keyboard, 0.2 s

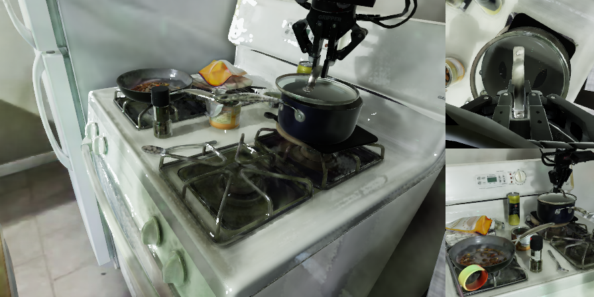R 203 153 554, 10 98 15, 83 1 -56, 16. Camera 342, 3 53 85, 100 -5 0

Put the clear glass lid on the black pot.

> f5 x16
